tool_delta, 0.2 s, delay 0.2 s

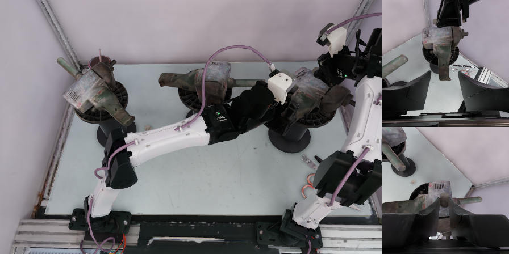R 355 630 574, -41 53 74, 75 -26 60, 24. L 232 659 454, 78 29 56, 61 -13 -78, 75. Camera 967, -3 85 52, 100 4 0

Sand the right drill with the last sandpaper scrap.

R502493499503502501476 L487502503503496500501
